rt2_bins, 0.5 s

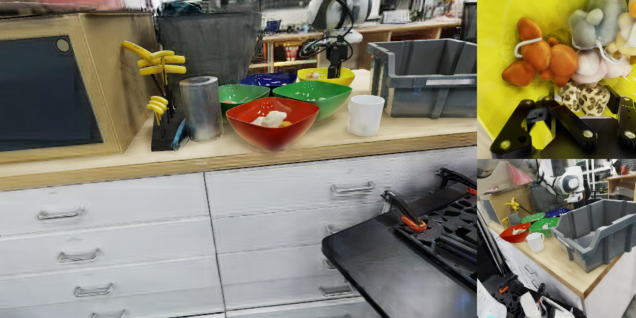R 676 -156 19, 0 0 -100, 63 -78 0, 69. Camera -103 572 305, 81 -33 -48, -42 -91 -7

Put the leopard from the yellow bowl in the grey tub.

0 128 128 130 128 128 128 170
